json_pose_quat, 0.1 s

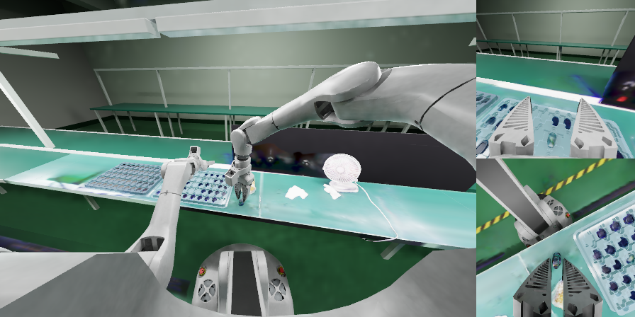R 271 3 44, 0 0 -100, 64 77 0, 28. L 513 237 111, 89 0 -46, 1 -100 1, 119. Base. Camera -237 25 570, 87 -1 -50, -1 -100 0
{"right": {"position": [0.271, 0.003, 0.044], "rotation": [0.001, 0.341, 0.940, 0.002], "gripper": 0.028}, "left": {"position": [0.513, 0.237, 0.111], "rotation": [0.002, 0.856, 0.006, 0.518], "gripper": 0.119}, "base": [0.000, 0.000, 0.000]}

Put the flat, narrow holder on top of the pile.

{"right": {"position": [0.272, 0.000, 0.051], "rotation": [0.003, 0.340, 0.940, -0.001], "gripper": 0.031}}
